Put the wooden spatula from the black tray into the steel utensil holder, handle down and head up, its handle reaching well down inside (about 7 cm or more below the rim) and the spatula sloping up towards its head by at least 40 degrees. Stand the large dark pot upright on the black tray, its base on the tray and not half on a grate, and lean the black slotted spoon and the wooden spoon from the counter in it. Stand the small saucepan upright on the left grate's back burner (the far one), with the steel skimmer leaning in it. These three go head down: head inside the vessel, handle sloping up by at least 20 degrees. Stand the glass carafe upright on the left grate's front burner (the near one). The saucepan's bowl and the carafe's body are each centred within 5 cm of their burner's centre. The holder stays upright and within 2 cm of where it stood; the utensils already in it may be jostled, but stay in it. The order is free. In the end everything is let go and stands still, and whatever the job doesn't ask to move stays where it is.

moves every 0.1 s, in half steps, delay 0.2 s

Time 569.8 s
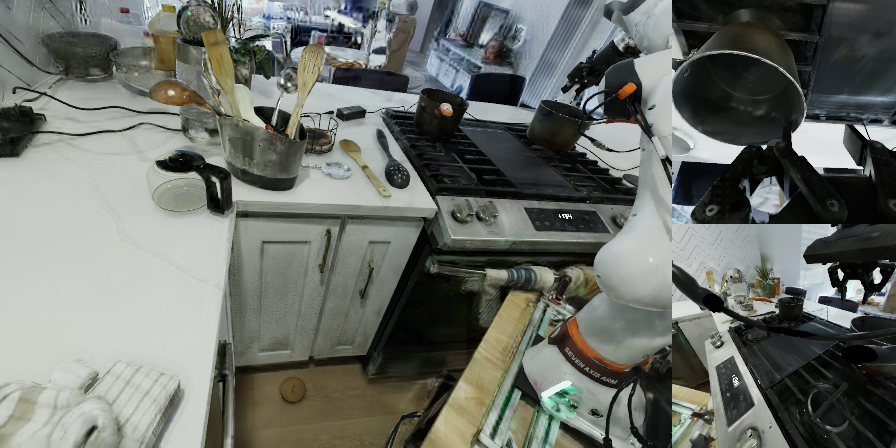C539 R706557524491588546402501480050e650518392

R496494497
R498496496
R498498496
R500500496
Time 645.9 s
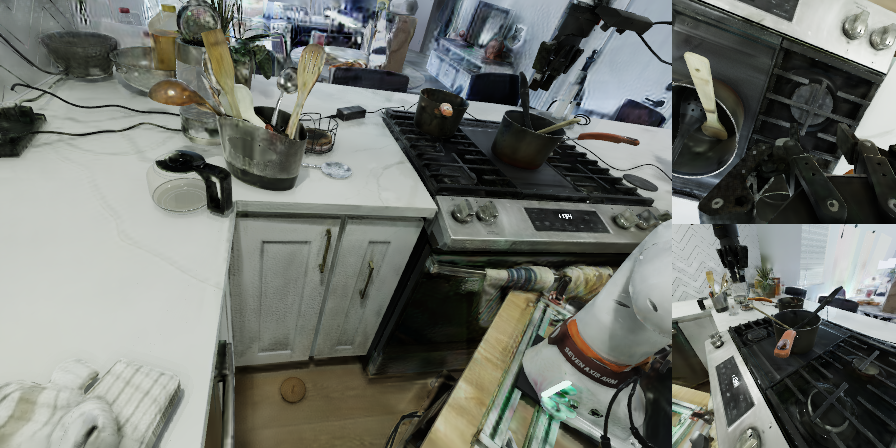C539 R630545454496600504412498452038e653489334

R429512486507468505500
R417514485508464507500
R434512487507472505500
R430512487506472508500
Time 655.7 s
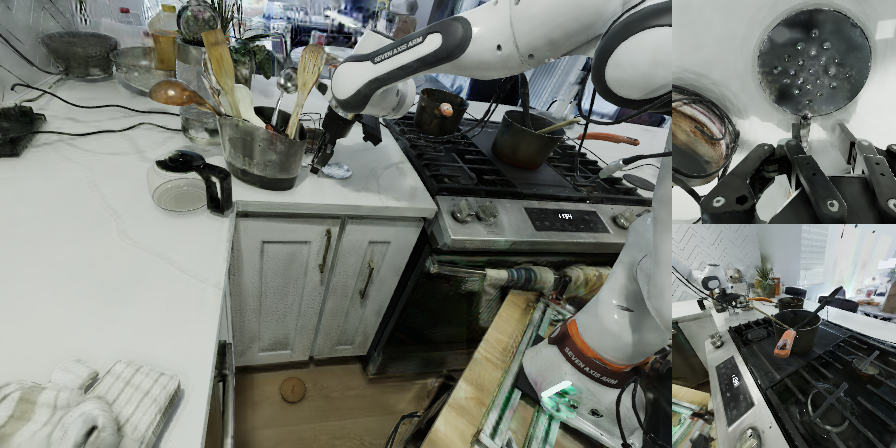C539 R503612442470595507497507400025e597507357

R489508522504498503486
R492508515503500501490
R494508510503500501491
R497508506502500499491
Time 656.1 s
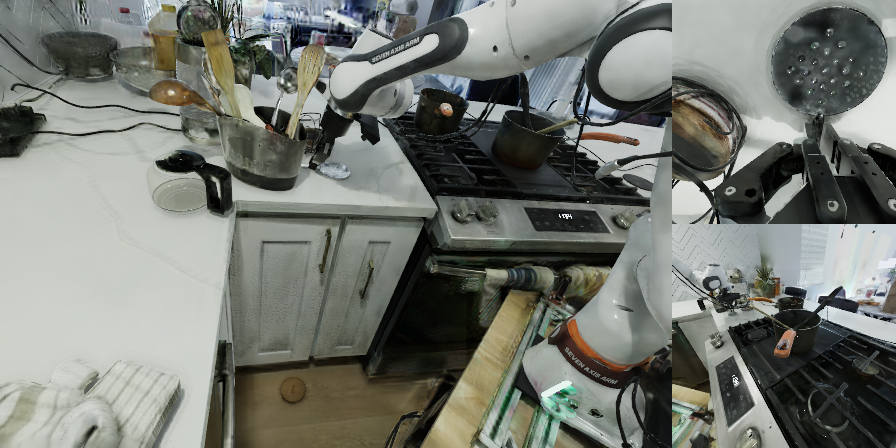C539 R501612445470595508497508400010e597507358

R499508503
R500510500
R502510499
R504510498
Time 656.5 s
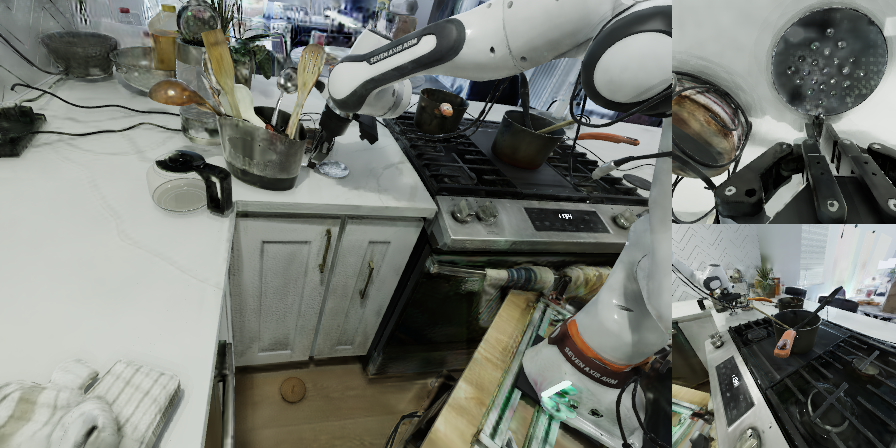C539 R500612446469595509497509400010e596508358

R511508499
R517506498
R537504496
R554502496
R582502488
R608500477
R598500471
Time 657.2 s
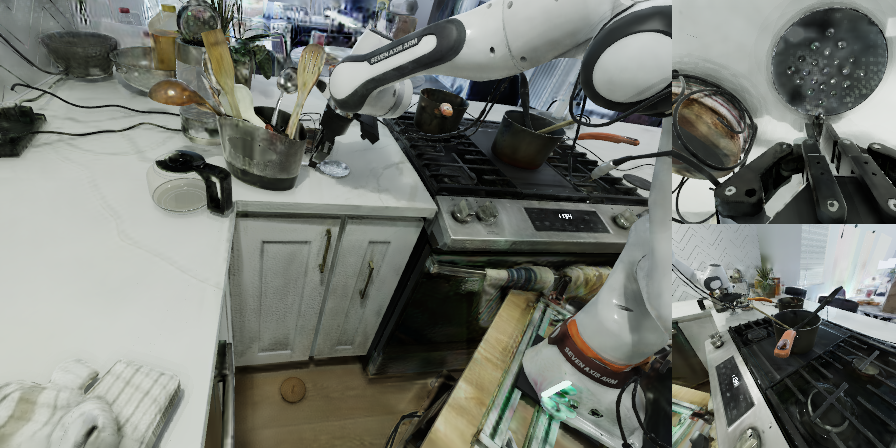C539 R504612448469595511497510401010e598507358

R606500462
R610500455
R600500454
R608500452
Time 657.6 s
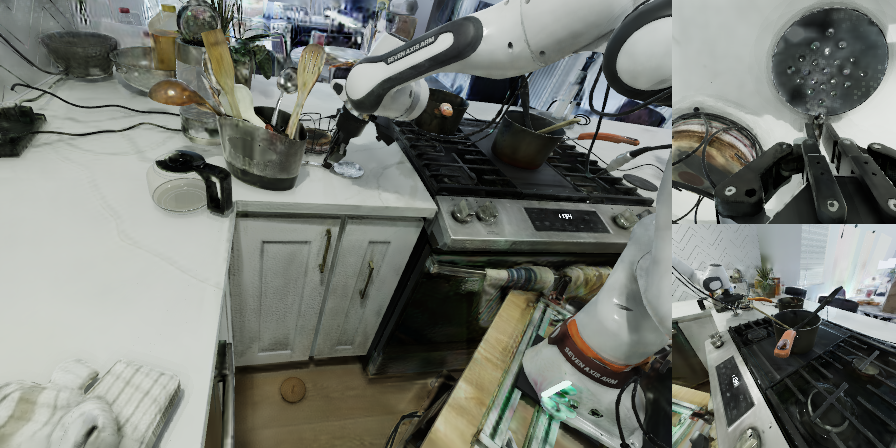C539 R515612447470595511497510401010e604503357

R614500451
R596500456
R500500500500500500490
R500500500
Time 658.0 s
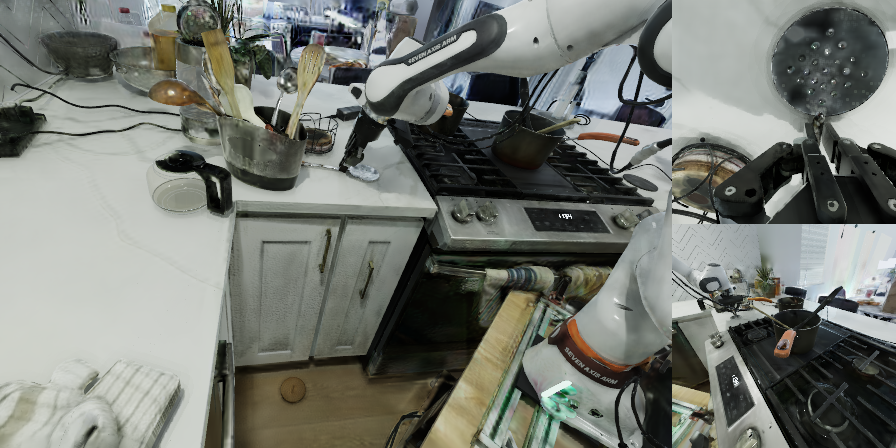C539 R524612446470595511497510401010e608500355

R484500499
R487500498
R490500498
R496500497
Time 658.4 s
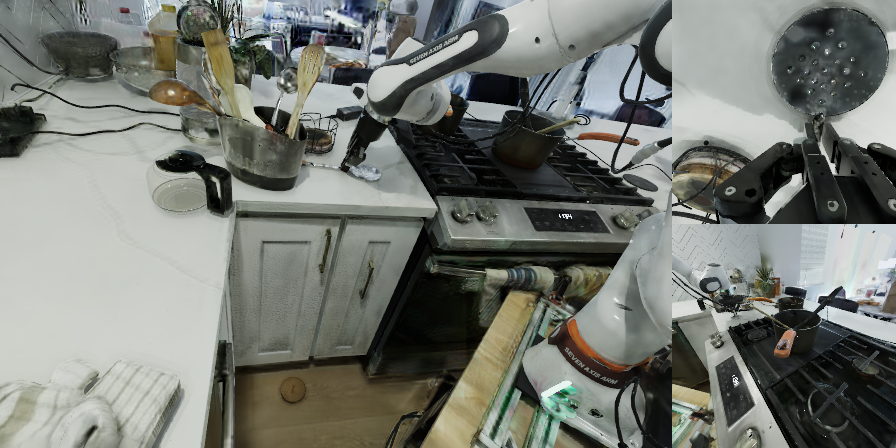C539 R523612447470595511498511401010e608500356

R498500496
R500500496
R502500495
R502494495497502499535
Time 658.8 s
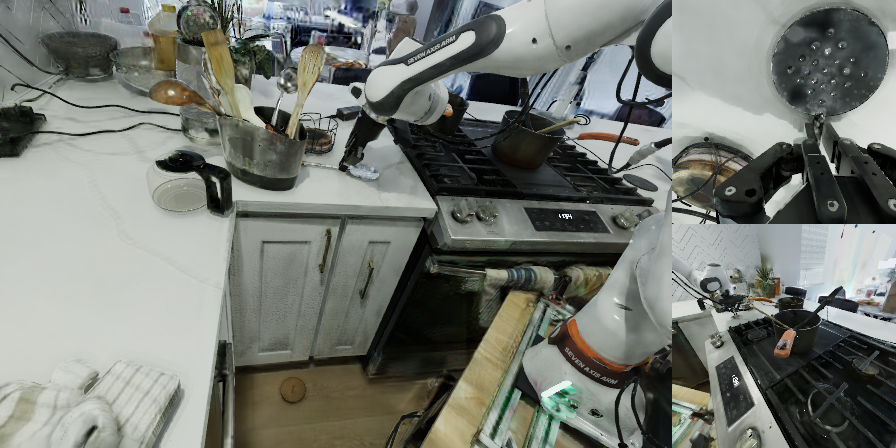C539 R522612447469595511498511401010e607500356

R502490495496502500535
R509480491496500500534
R518470486493500499524
R537468476493500499515
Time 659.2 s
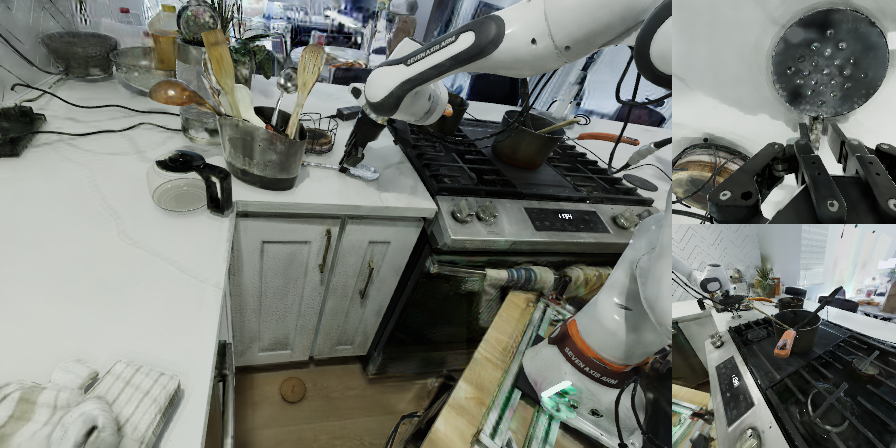C539 R522612447470595511498511401030e607500356

R556466468494500501506
R571468460
R583472451
R576480451
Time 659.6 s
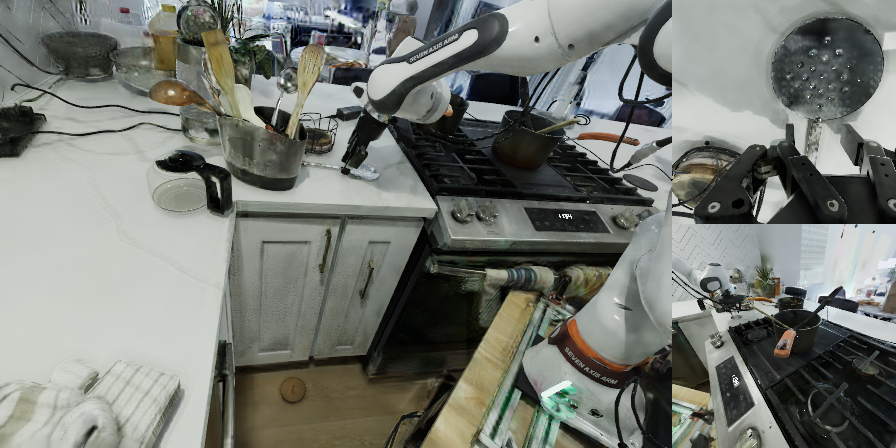C539 R525611447470595510497510401046e609499355

R562486456
R545492465
R532498474
R522496482
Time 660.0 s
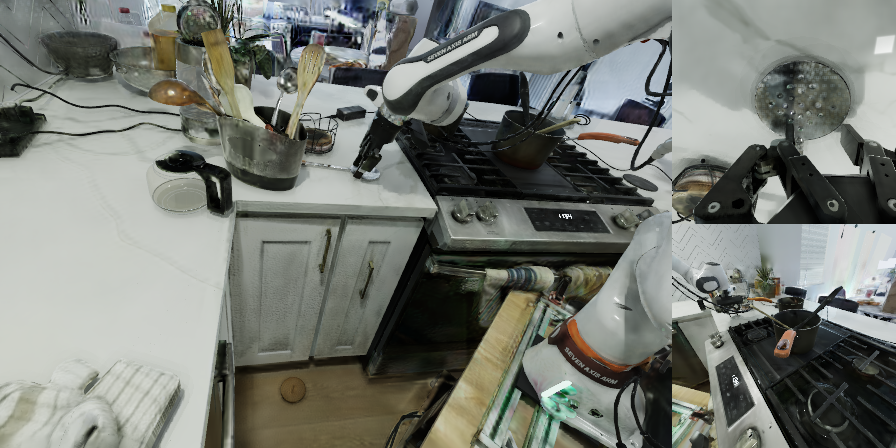C539 R533612442470595508497507400046e614496353

R517496484
R517496484
R517496484
R514490484
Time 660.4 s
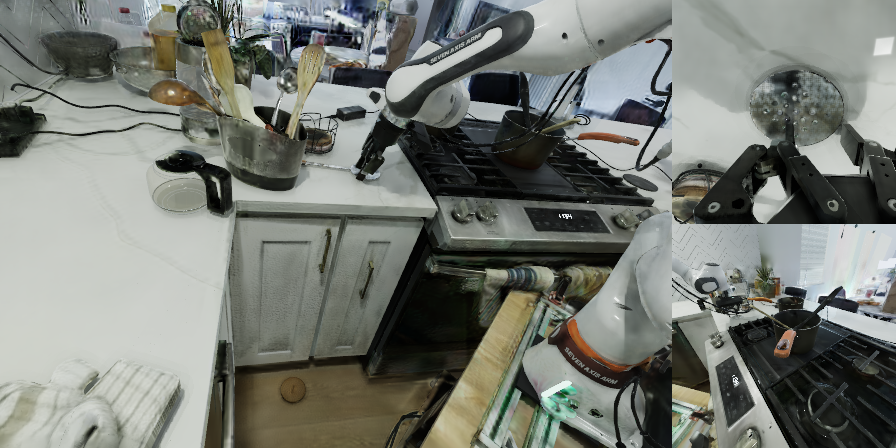C539 R533612442470595508497508400046e615496352

R509484484
R496468484
R482452487
R459440488496500502500
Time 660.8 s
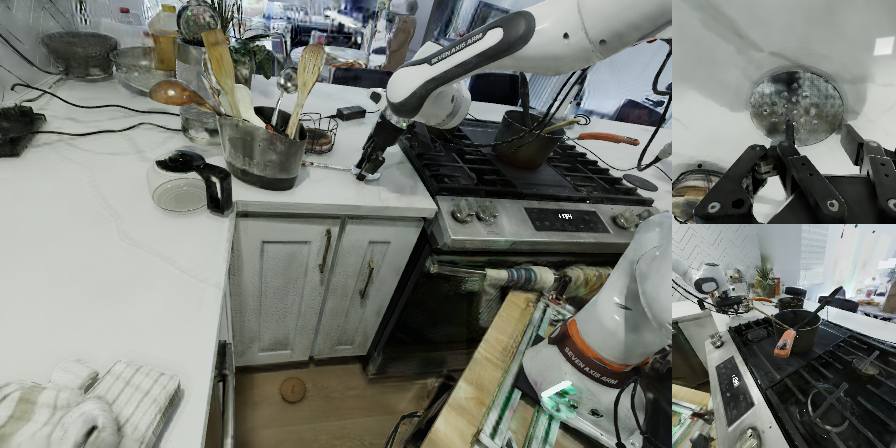C539 R533611442470595509498508400046e615496352

R442430488495500503500
R429432490491502500500
R429440495489502501500
R438454499490502498500
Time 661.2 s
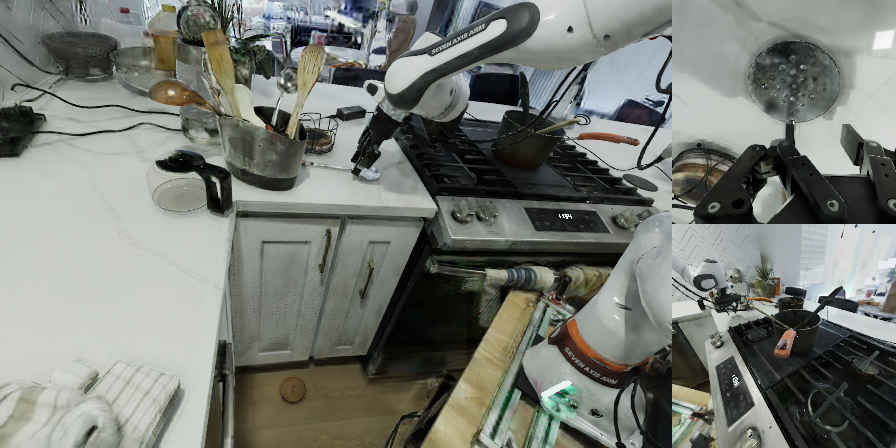C539 R525604440467594507498506400046e614496352

R448466505492502498500
R455476506492504498500
R460480505492504498500
R465480503492504498500
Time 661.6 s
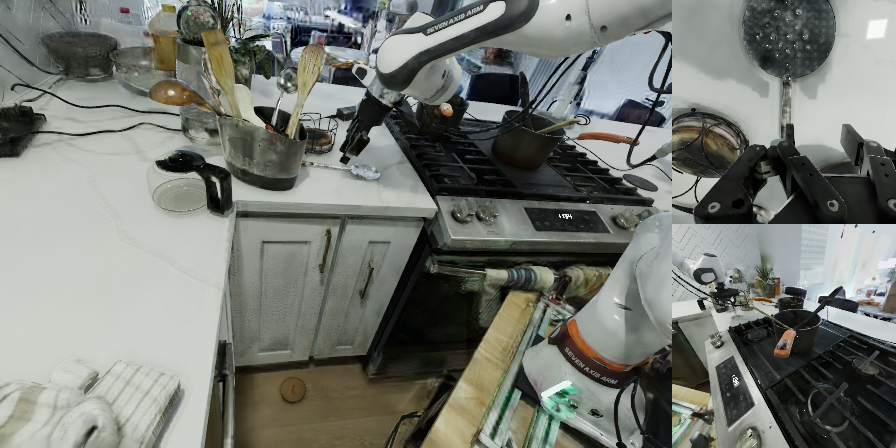C539 R518599440466594504499504400046e613497352

R470480503494504497500
R474482502495504498500
R476482501495504498500
R477482499495502498500
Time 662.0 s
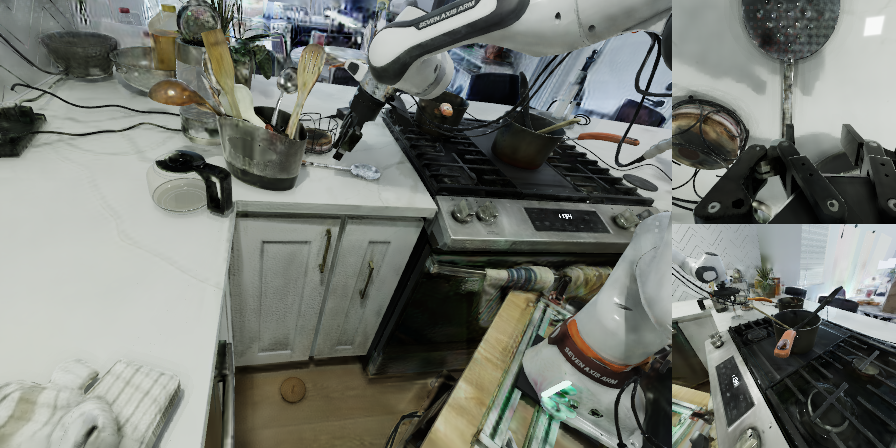C539 R515598441465594503499503400046e611498354

R476482497493502499500
R478482498493504499500
R484484499495504498500
R488488499495504498500
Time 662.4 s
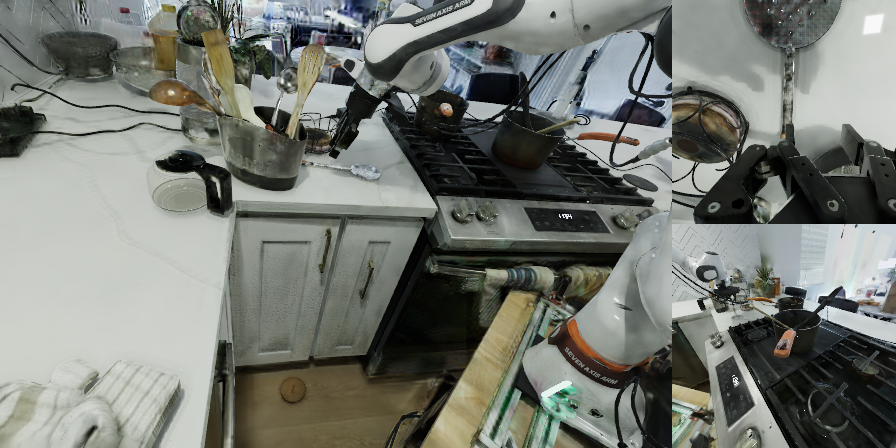C539 R512597441465594502499502400046e610498354

R492488498495504498500
R494490497495504498500
R494488497495504498500
R495488498
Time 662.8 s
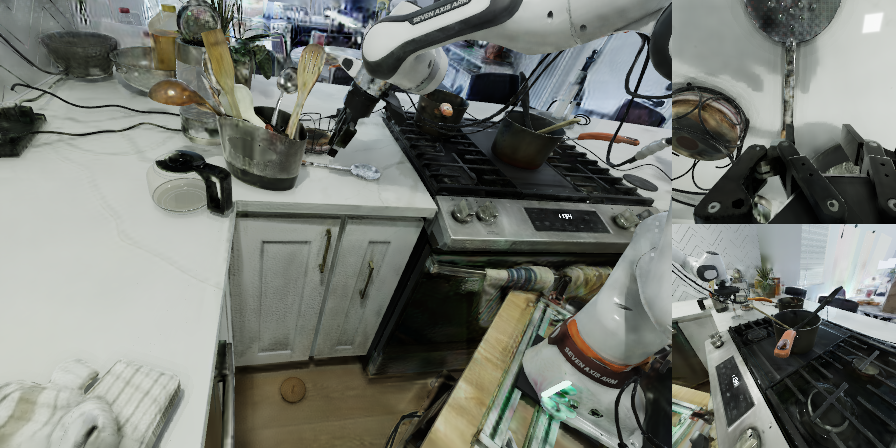C539 R512597441465594501498501400046e609499354

R497492499
hold
hold
R504504503
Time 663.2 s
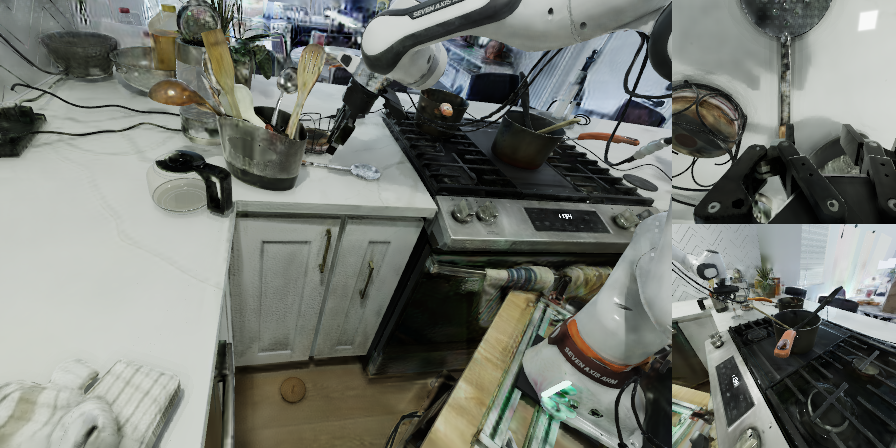C539 R511595440465594500497499400046e609499355

R504502503
R504502503
hold
hold
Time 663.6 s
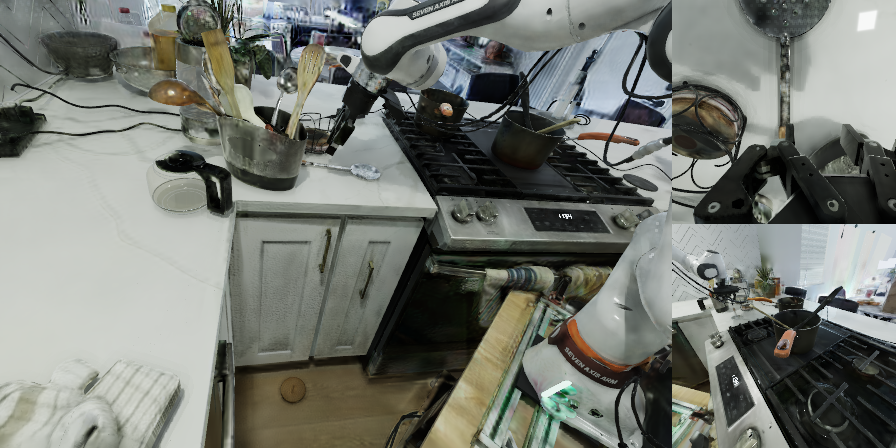C539 R511596441466594500497499400046e609499355

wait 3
R496500500502498499514
R490502503504498500514
R478508505507498501511
R467514511508498502500
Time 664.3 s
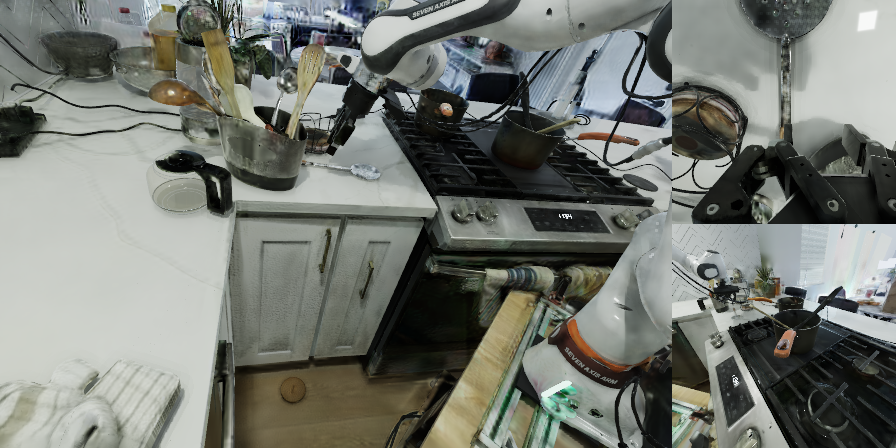C539 R510596440466594500497499400059e608499355

R452520516513498502500
R440526523515498503500
R433530524516498505500
R433532524516500505500
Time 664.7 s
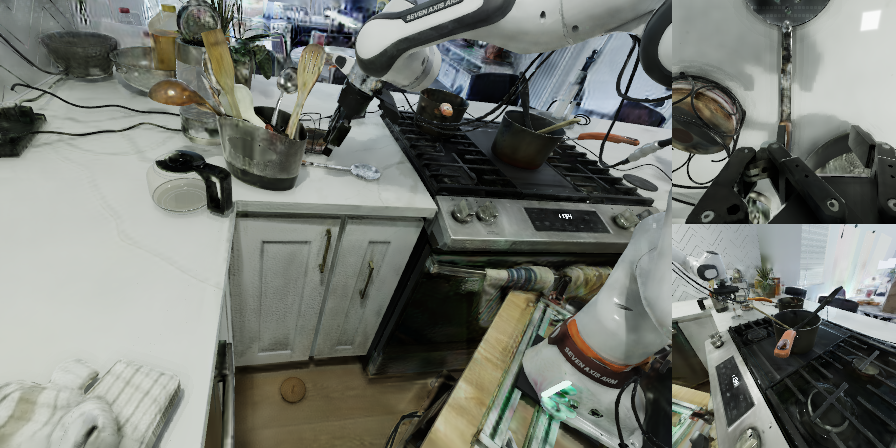C539 R506597441465594502499502400060e606501355

R441532522514500504500
R450532522511502503500
R460532519506502503500
R469532519506502503500
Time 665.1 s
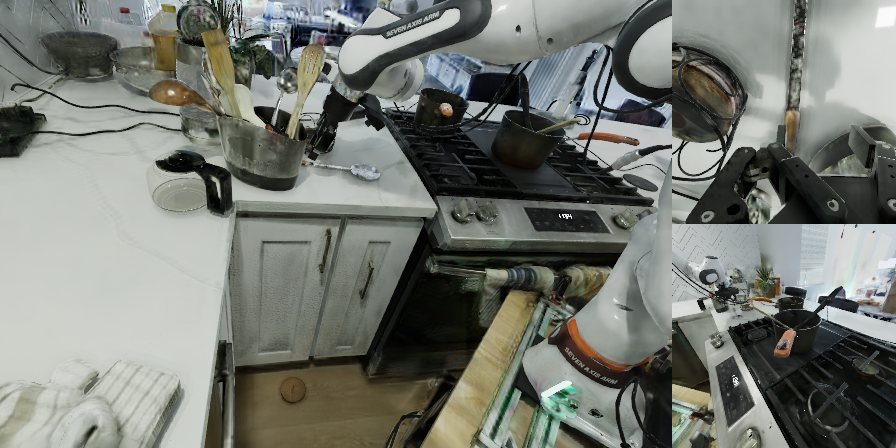C539 R498602442464593507500507400060e601504357

R474532516505502504500
R476532515505502504500
R477530512503502505500
R477526512503502505500
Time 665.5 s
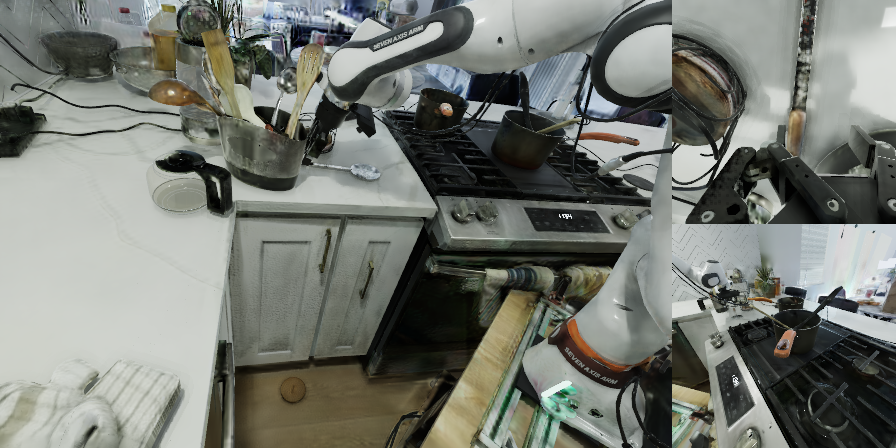C539 R496607443465593508500509400060e597507359

R479522511503502505500
R482520512501504506500
R483516511501504506500
R483514511501504506500
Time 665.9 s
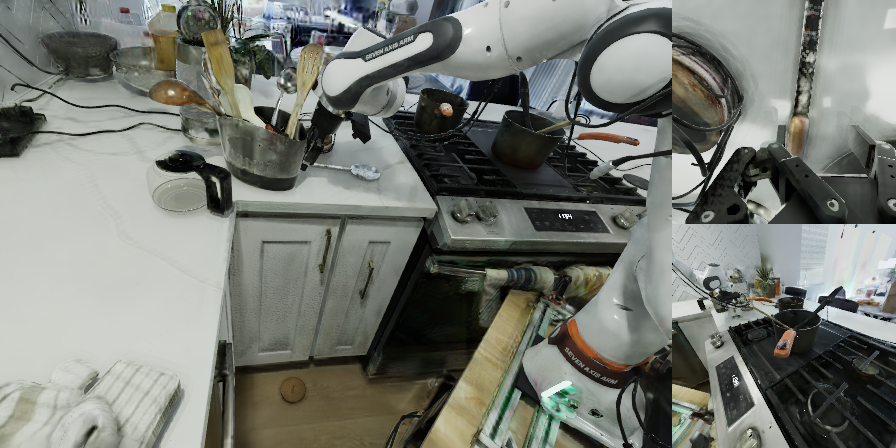C539 R494611444466593509501509400060e595510360

R485510510501504506500
R485506510501504506500
R487504509501504506500
R486502508501504506500
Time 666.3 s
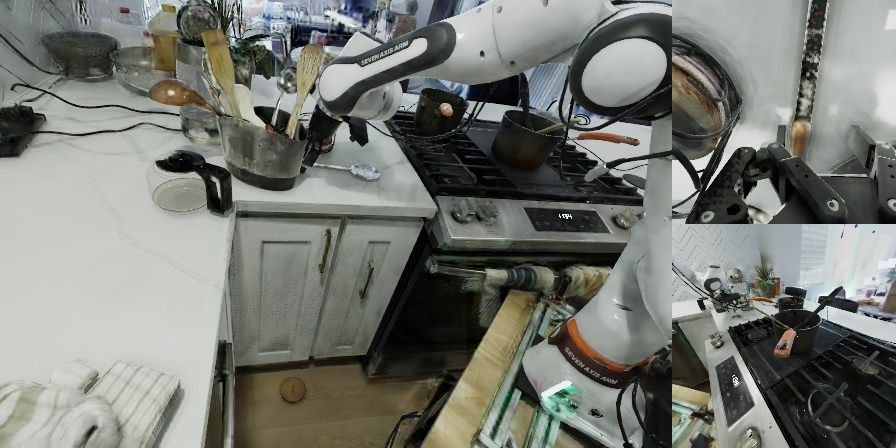C539 R493613444466594509501510400060e594511360

R488502507501504506460
R489500506501504506460
R492500506501502506460
R494502506501502506460
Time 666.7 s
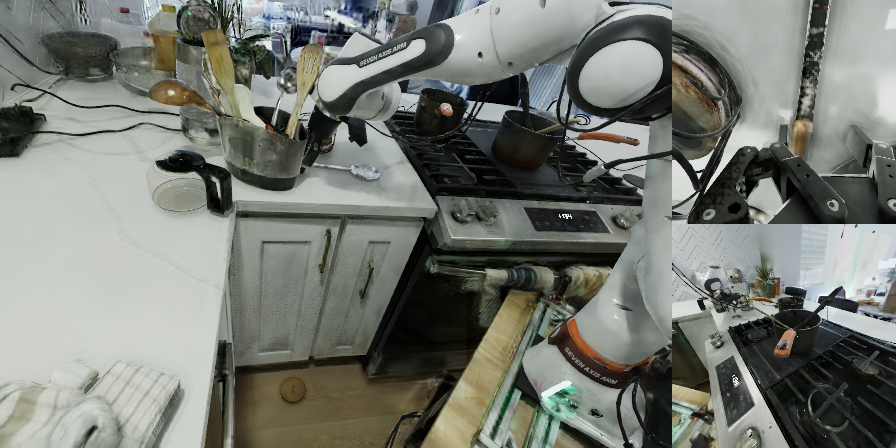C539 R492612445465593509501510400041e594511360

R494504506501502506464
R496506505501502506474
R496506505501502506480
R496506505501502506480
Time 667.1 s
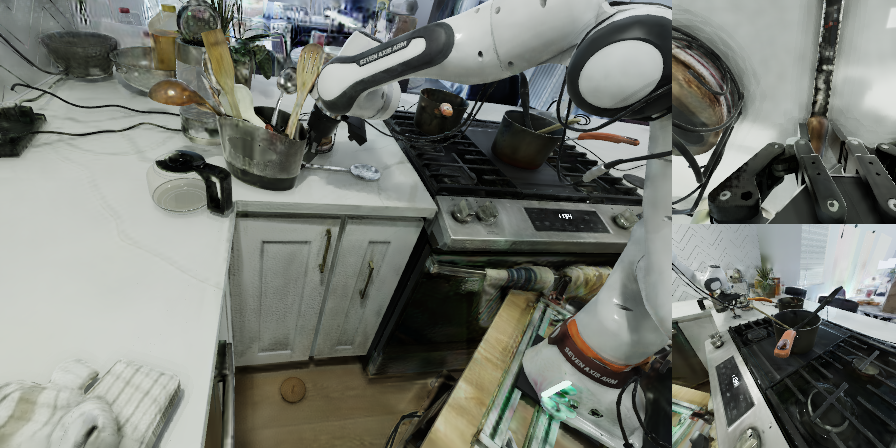C539 R492612445465593509501510400021e594511360

R496506502500502504480
R497506499
R501506497
R503506496
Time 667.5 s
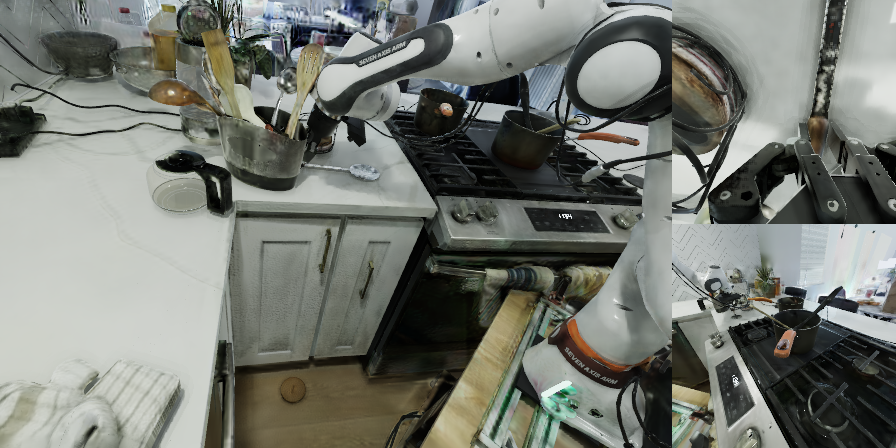C539 R491612446463593510499510401021e593511361

R503506496
R507500496
R509494495
R516478496
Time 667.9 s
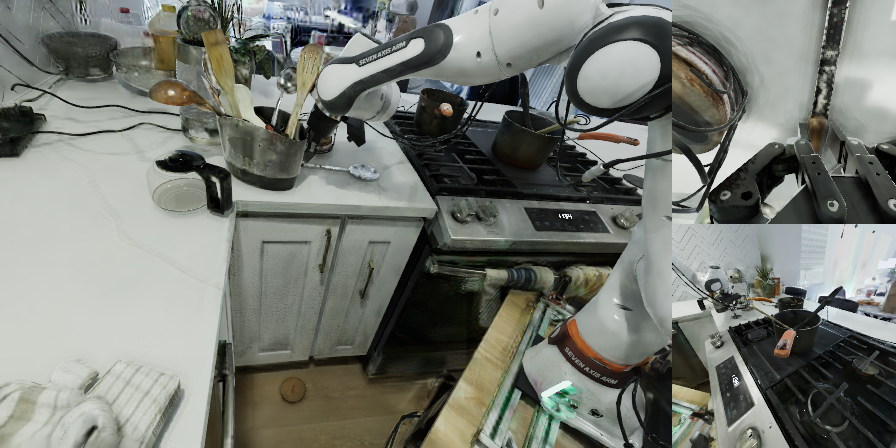C539 R491612446463592510499510401021e594511361

R523462497
R538438495
R551412493
R568388491
R581376486
R589376484498506496490
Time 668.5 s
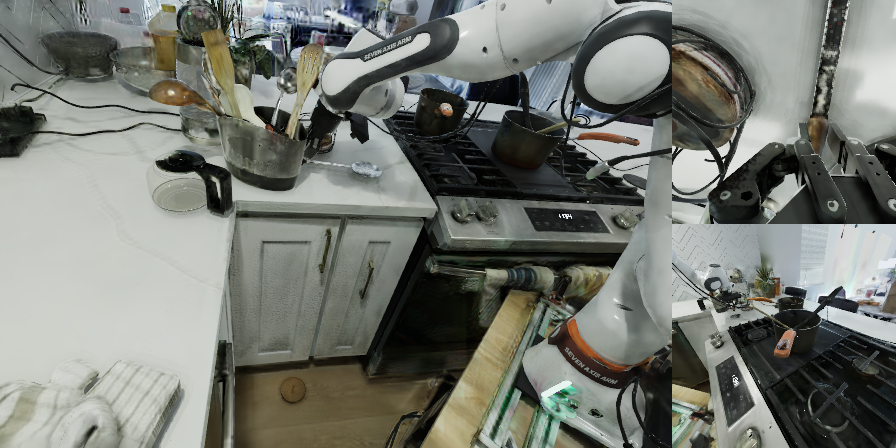C539 R494606447461592511498511401021e597508360

R591382483497512495490
R581396482497526495490
R568406480496538493490
R557416479496548493490
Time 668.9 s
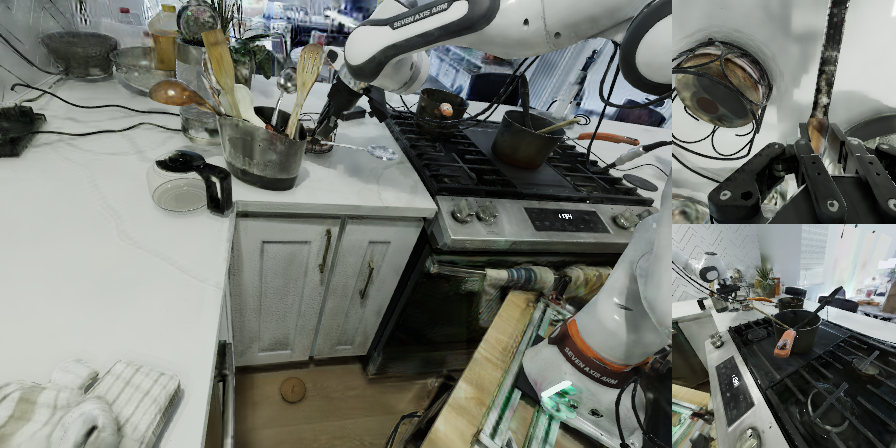C539 R503591448461591513494511401021e605501356

R550422478497552495490
R549424481495556496490
R549424485495558496490
R549428490498554496490
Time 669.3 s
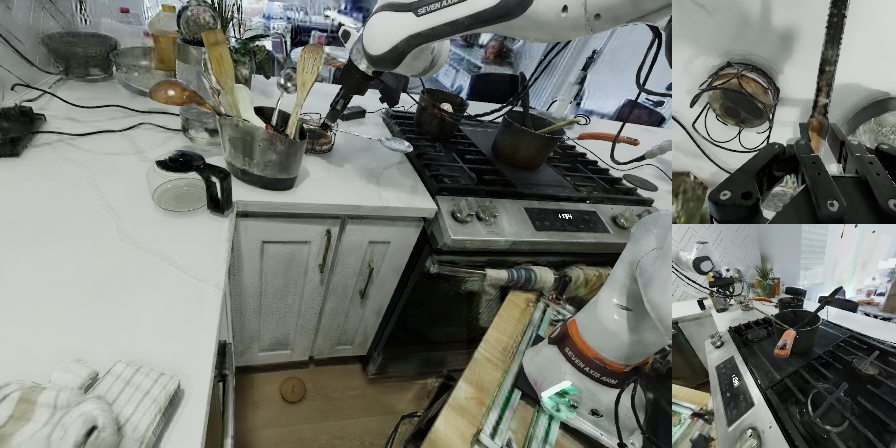C539 R508581447466592521468510406021e612497351

R547430491498550496490
R543442491498540496490
R541454492497532495490
R535466493497522495490
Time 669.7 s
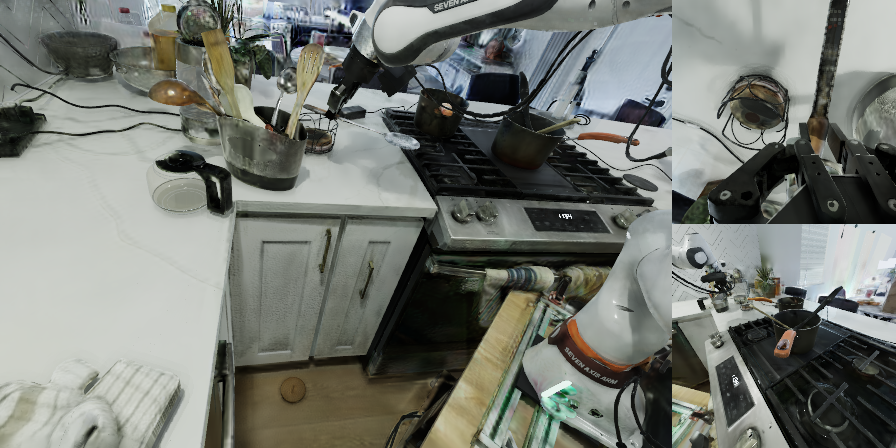C539 R510574446470592527450509414021e615495348

R531474495499516494490
R529478496499512494490
R528478497500510496490
R528478497500508496490
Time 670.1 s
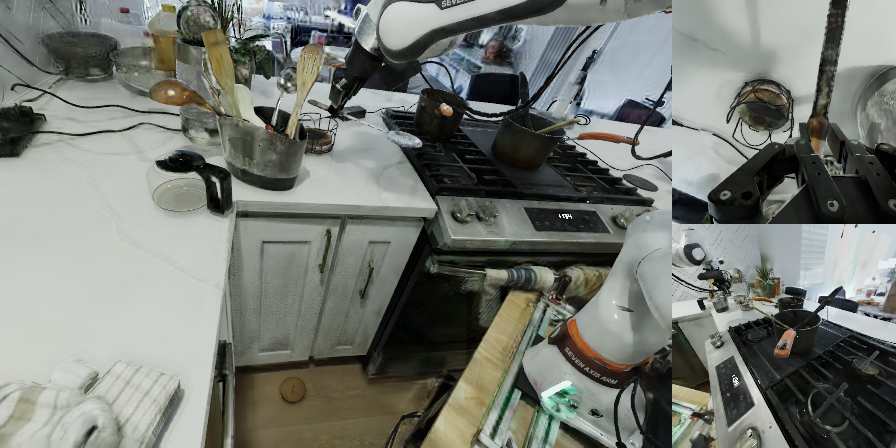C539 R511573446472592528446509417021e616494347

R528478497500508496490
R522478495500506496490
R515484494
R508492494
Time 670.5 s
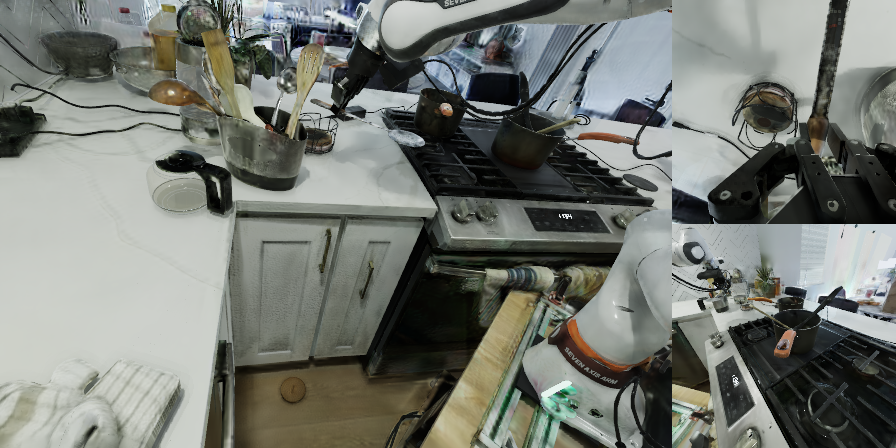C539 R513571446474592529444510418021e617494347

R503500496
R498504501
R497506504
R496504505
